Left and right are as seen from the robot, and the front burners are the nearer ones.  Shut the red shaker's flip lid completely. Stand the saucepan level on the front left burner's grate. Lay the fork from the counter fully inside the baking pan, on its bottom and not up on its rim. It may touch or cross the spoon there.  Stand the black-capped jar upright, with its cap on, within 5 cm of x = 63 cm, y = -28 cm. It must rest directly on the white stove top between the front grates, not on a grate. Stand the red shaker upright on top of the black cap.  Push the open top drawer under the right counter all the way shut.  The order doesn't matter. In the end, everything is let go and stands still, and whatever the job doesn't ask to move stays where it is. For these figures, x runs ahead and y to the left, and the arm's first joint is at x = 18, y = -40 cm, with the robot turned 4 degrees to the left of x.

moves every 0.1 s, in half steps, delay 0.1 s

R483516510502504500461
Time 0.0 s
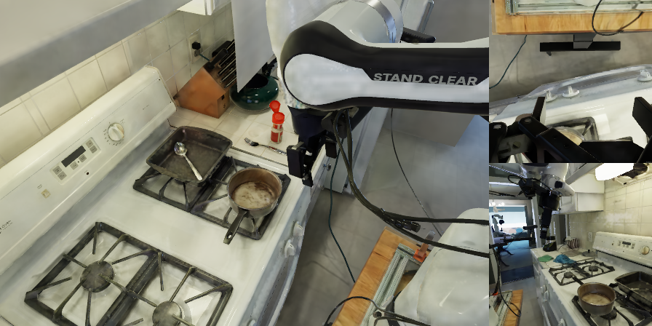C545 R537616359526596488437508423088e610541291

R468532521505506503461
R448548532507510504463
R439562538509514504473
R435564537510516502482
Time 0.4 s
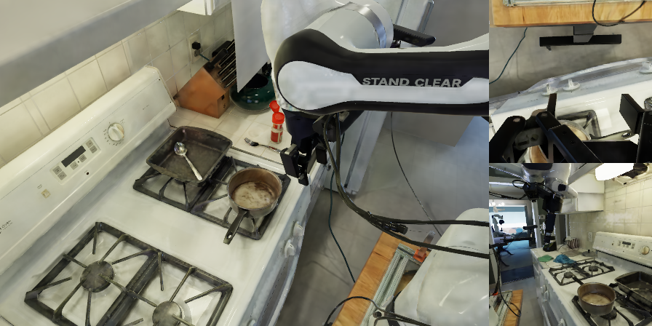C545 R531623364524597490434509425054e606540294

R433566537510516502491
R431564538509516504500
R432562539509516504500
R434562541509516504500
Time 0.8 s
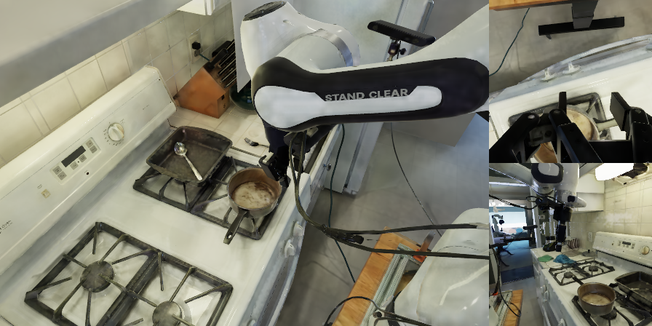C545 R521632369521598494429511430050e598538300

R431560542509518504500
R433558543509516504500
R431556544509516504500
R429556546509516504500
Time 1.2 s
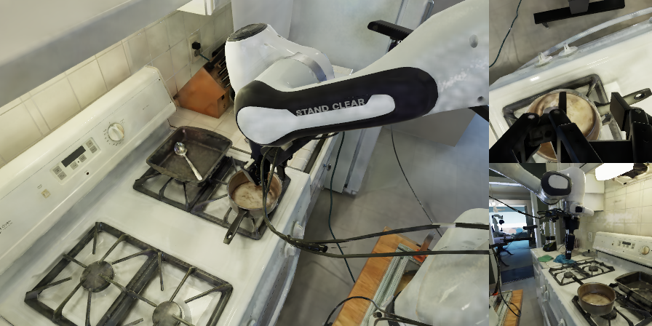C545 R514641374518598496425511435050e591537306

R430556548512516503500
R428556550512516503500
R429558552512516503500
R429556552512516503500
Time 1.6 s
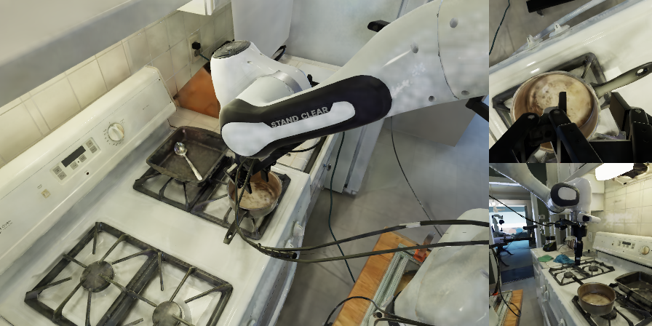C545 R504650379515599499420512441050e583537313

R431556553512516503500
R436550548510514501500
R444544543510512501500
R451536539508510500500
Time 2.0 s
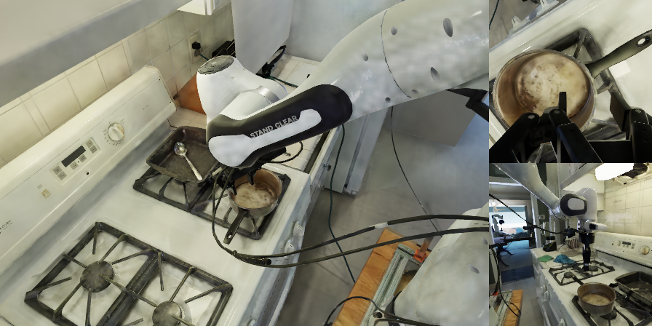C545 R495659385514599502416513447050e574539320

R459526533508508502500
R466518529508508502500
R471514524506506501500
R474510520506506501500
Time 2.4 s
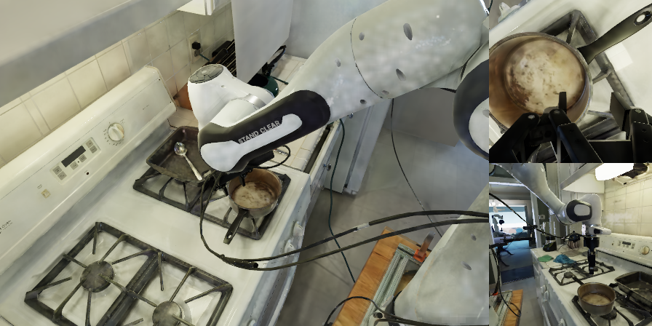C545 R491662388513599504415513450050e569540324

R477510519506504501500
R479510519506504500500
R479510517506504500500
R479510517506504501500
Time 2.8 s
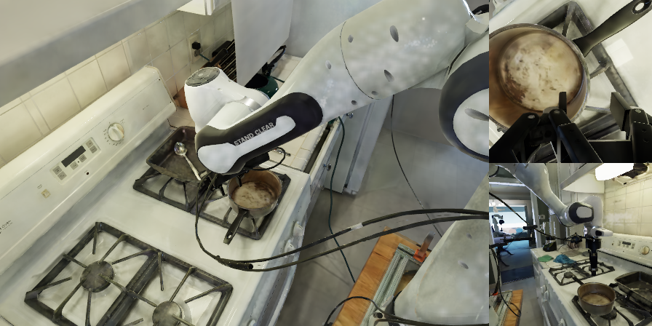C545 R489664389513599505414513451050e567541326

R482506516506504501500
R486502513
R489498510
R492496508
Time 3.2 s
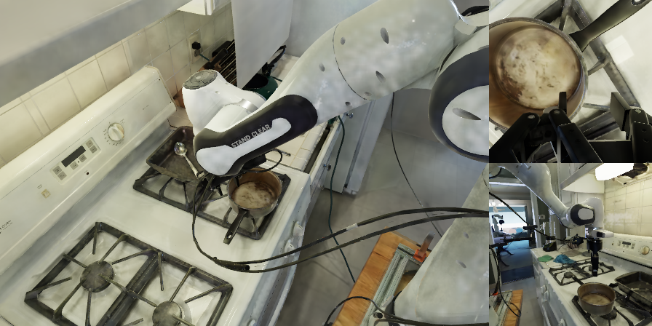C545 R488665390512599505413513452050e566542327

R492496508
R492496506
R495498505
hold
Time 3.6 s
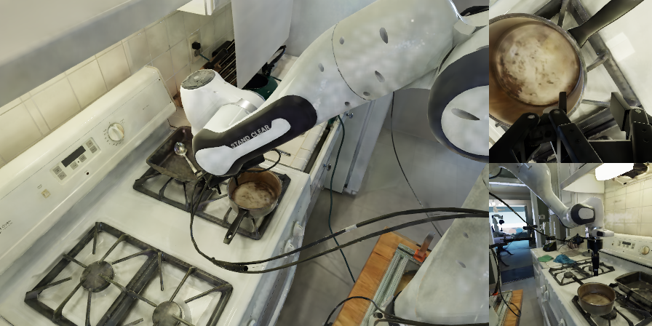C545 R486665391512599507413514453050e566542327

hold
hold
hold
hold
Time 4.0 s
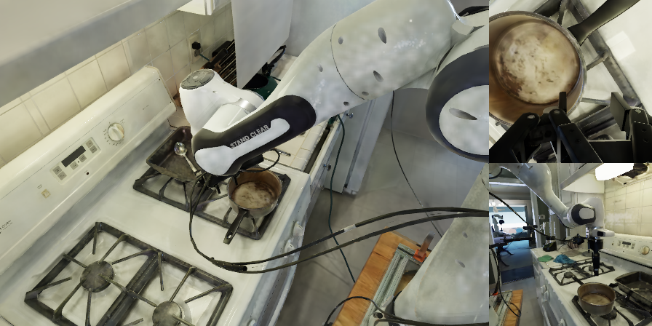C545 R487665391512599507413514453050e565542328

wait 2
R507520496
R512540493498498500500
R514558493
R516564496
R515560498
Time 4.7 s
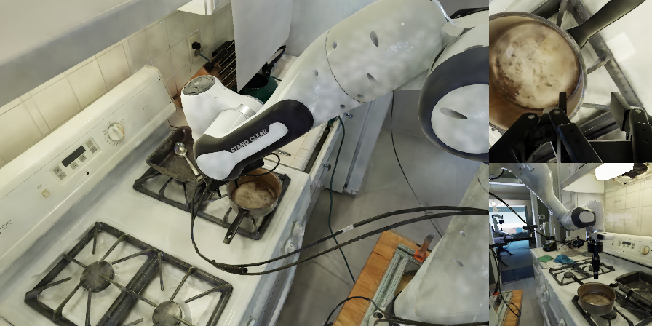C545 R487672391512599506413514452050e563543329

R513550499
R510540501
R510530501
R510522501
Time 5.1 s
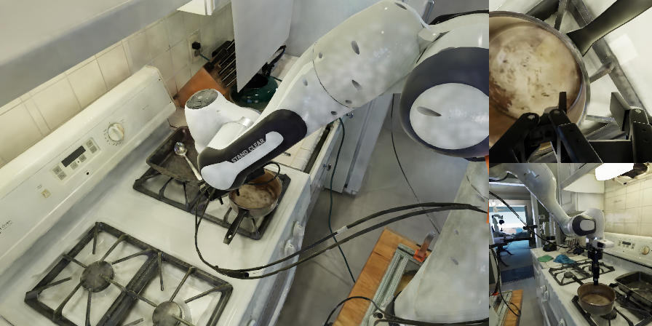C545 R488678391512599506413514452050e561545332

R513520499
R515520498
R516520496
R516518496
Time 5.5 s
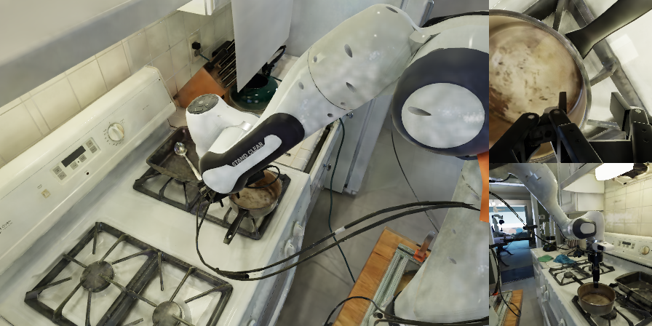C545 R488681391512599506413514452050e560546333

R515512498
R513508499
R513504499502500500460
R513502499502500500460
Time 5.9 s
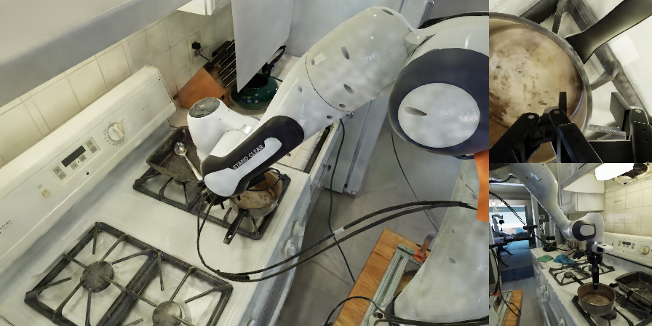C545 R488682391512599506414514452048e560546333

R513502499502500500460
R513502499502500500462
R513500499502500500471
R509498498500500500480
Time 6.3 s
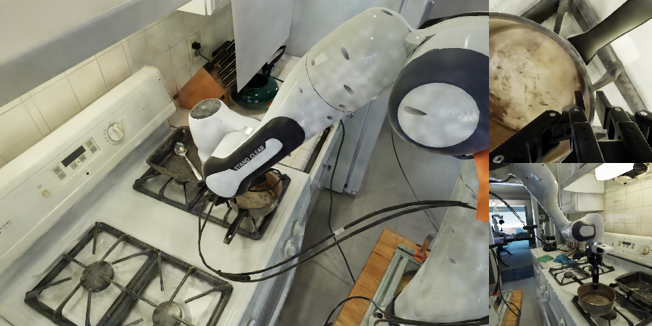C545 R489683391512599506414514452010e560546333

R505494497500500500490
R501492496
R501492496
R501492496
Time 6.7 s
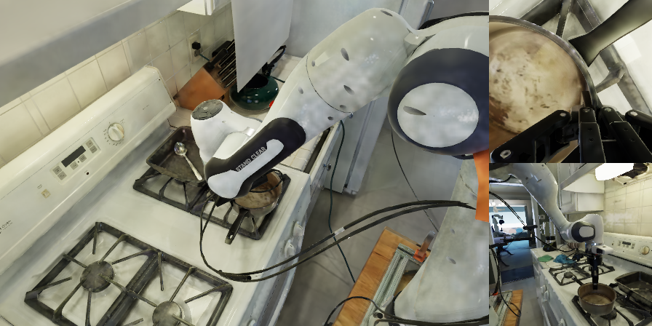C545 R490683391512599506414514452004e560546333

R501492496
R500492498
R500494500
R498494501
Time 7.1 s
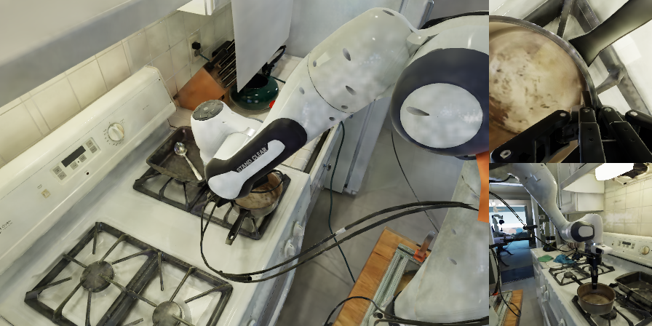C545 R490682391512599507414514452004e560546333

R498498500
R500498500
R500500500
hold
R499476498
R497452495
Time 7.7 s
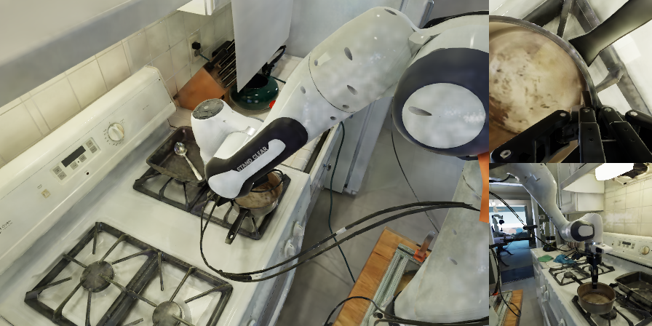C545 R490682391512599507413513452004e561545332

R487434478
R474422464
R458438444
R450458429
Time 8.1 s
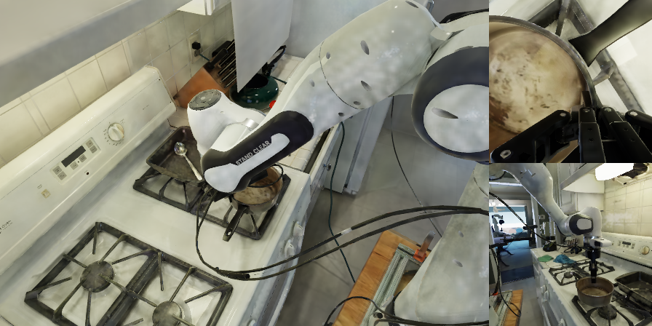C545 R488672387512599507413513452004e563543328

R444480422
R442494419
R443500424
R441500425
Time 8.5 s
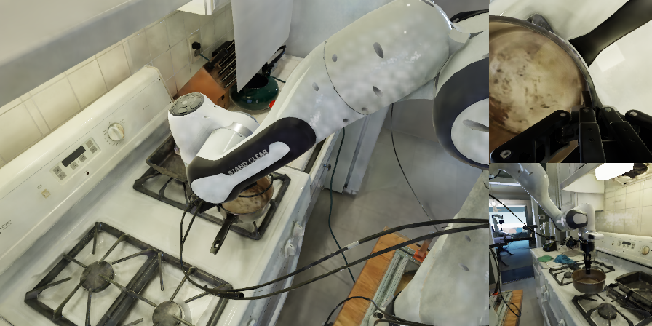C545 R479670373511599507414513451004e564542324

R438502427
R438502428
R434506427
R432508425
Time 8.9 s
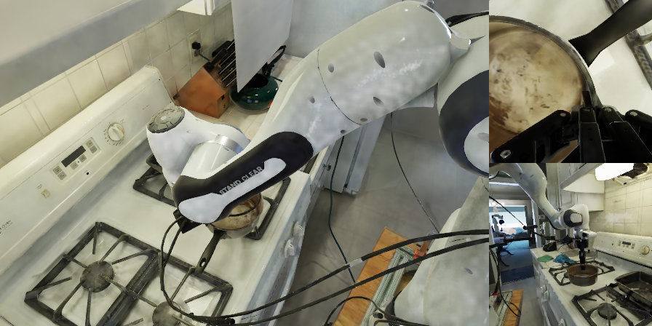C545 R472669361511599507414513451004e562542322

R432512427
R430512427
R430512427
R430512427
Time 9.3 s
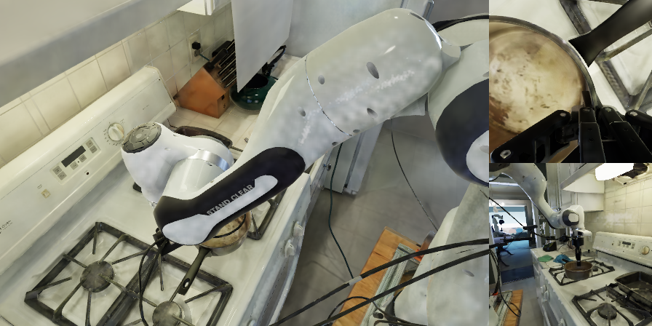C545 R464668349511599507414513451004e558543320

R430512427
R428512426
R430512427
R428512426
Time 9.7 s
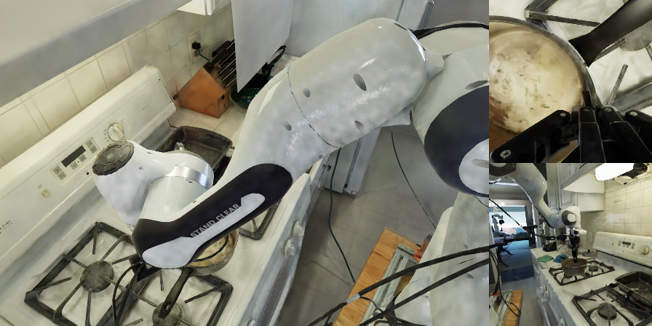C545 R457668338511599507414513451004e554545319

R428512426
R427514428
R427514430
R425514429
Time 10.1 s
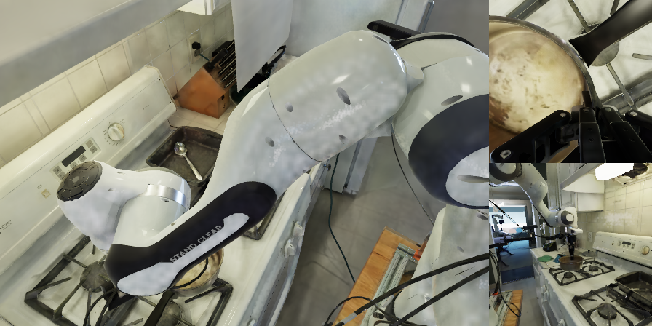C545 R448668324511599506414512451004e548548318

R427514432
R427518432
R427520432
R443520455
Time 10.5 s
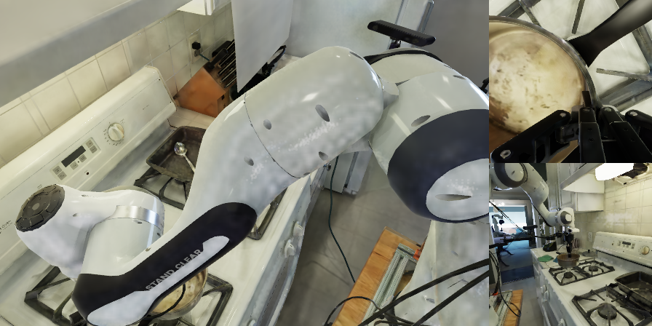C545 R441668314511599506414512451004e543551317

R454540470
R465554485
R469562492
R472552497
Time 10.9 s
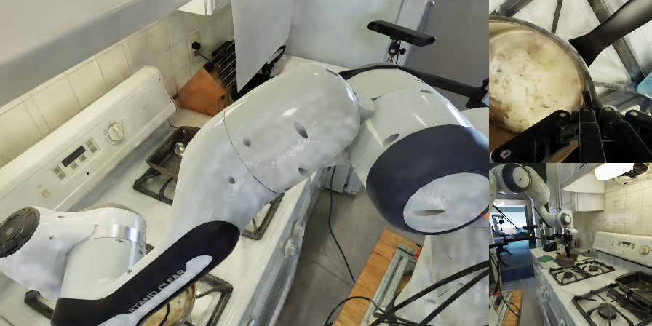C545 R438673309513599506414514451004e538555316

R471548499
R473544501
R475542502
R477540502
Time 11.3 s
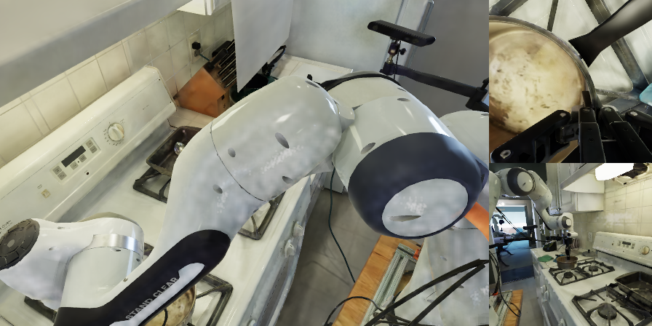C545 R437677309513599506414514451004e535557317

R476540504
R478538505
R478538505
R478538505
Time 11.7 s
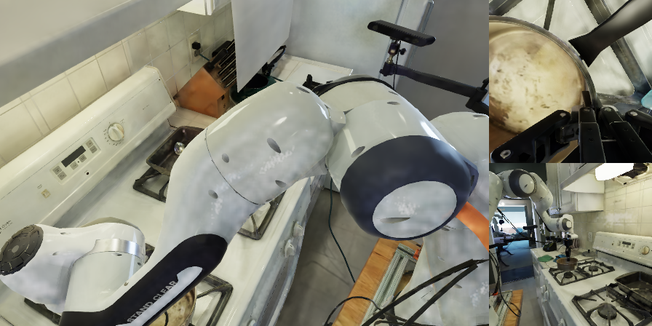C545 R437680309513599505414514451004e534558317

R478532505
R480526505
R480522505503502503540
R480518505503502503540
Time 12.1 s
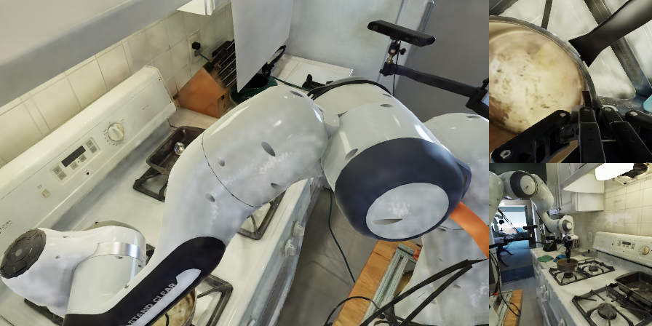C545 R437682309513599505414514451005e533559317

R480518505503502503540
R480518505504502501540
R484522504502502500533
R489522501500502500524
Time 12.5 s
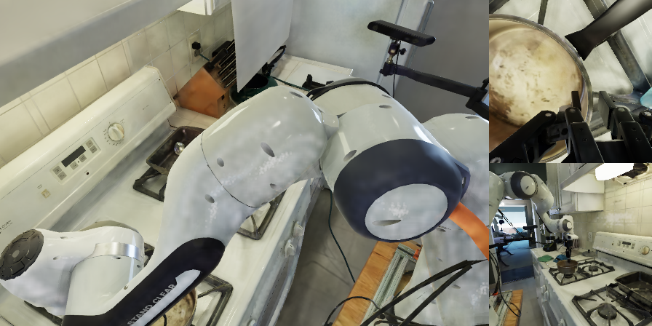C545 R435682309512599507413514452034e533560317

R494516500500500500515
R496508501500500500507
hold
R500494500
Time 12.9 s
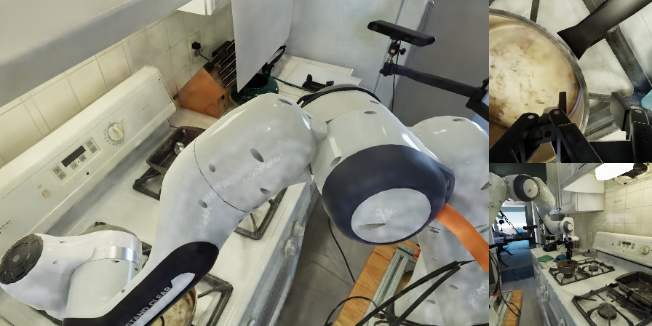C545 R434685309513599507413514452050e531561317

R502494499
R504496499
R506496500
R506496500
R506496501
R506496501
R506496501
R506496501
R506496501
R506498501
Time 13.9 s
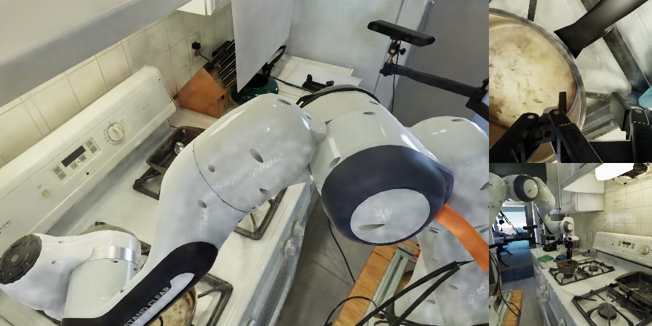C545 R434684309512599507413514452050e531561317

R506498501
R506498500
R506500500
R504500501
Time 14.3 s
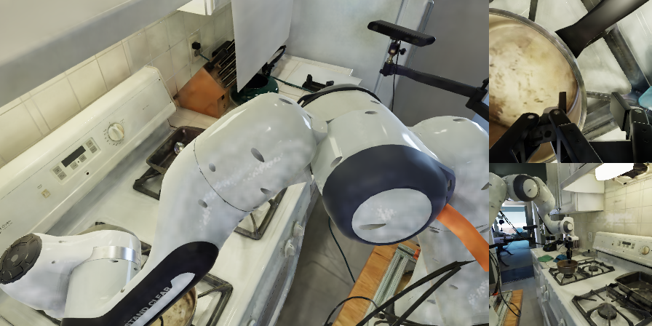C545 R434684309512599507413514452050e531561317

hold
hold
hold
hold
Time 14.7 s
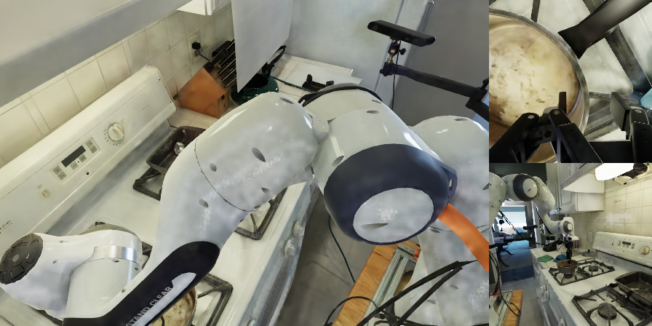C545 R435684309512599507413514452050e531561317

hold
hold
hold
hold
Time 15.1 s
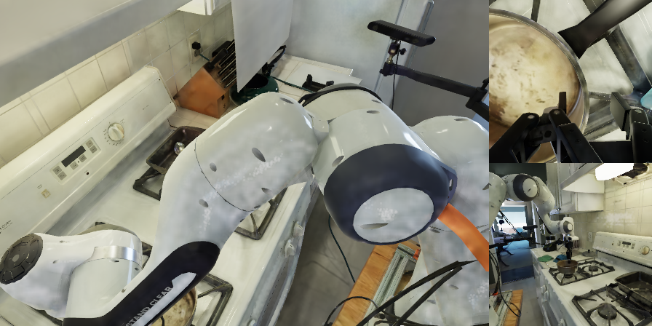C545 R435684309512599507413514452050e531561317

hold
hold
hold
hold
